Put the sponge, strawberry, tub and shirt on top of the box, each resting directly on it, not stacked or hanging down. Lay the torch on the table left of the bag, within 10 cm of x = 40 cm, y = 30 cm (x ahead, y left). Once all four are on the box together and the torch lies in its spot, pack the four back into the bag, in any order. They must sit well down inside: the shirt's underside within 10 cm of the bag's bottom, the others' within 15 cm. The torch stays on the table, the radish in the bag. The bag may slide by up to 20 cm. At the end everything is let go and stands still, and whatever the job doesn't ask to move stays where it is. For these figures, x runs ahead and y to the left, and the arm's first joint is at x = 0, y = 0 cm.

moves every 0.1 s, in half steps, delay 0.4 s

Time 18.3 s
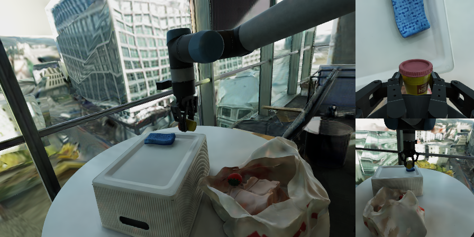C520 R497564405500600501546500589041

R500550500
R502532499
R502522499
R502512499497500499517
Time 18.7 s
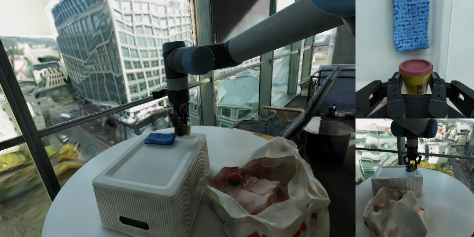C520 R494574410499600501535499594041

R502512499497500499517
R502510499497500499517
R502510499497500499512
R502508499
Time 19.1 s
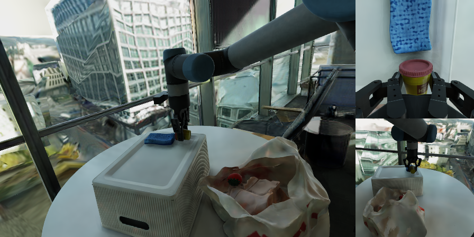C520 R494576410499600501535499594041

hold
hold
hold
hold
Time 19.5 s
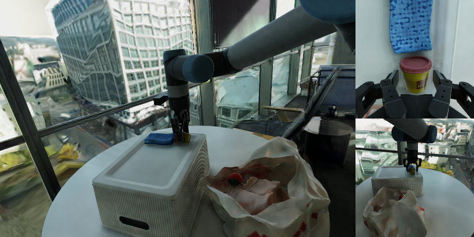C520 R495578409500600500535500594058

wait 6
R501474497
R503448496
R515428478505516502500
R526424460510534501500
R546444434517560502500
R554466420522574502500
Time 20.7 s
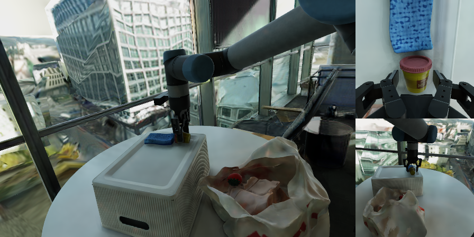C520 R495574409500600499535501594058

R563486408524582503500
R562488406524582503500
R567496401524580505500
R569500398524580510500
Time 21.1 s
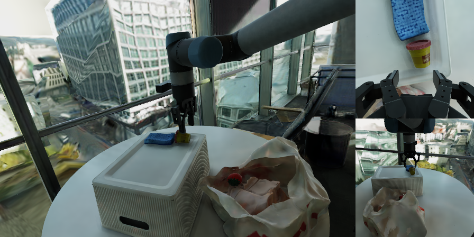C520 R502566399500600508562494578058

R572506398527580515500
R568510400528580517500
R564532421527576515500
R558552440524570514500
